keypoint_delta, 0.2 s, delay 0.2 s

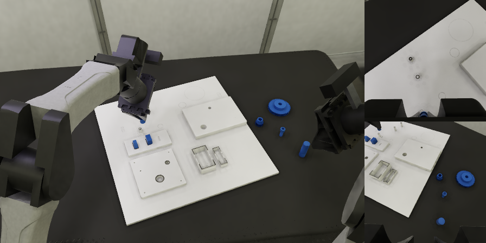R 297 586 459, -49 71 50, 72 1 70, 31. L -111 654 596, 17 85 50, 95 -1 -30, 10. Camera 711, -1 75 66, 100 1 0

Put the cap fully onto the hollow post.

R500500500503500503497500497 L494507494486505496505505489
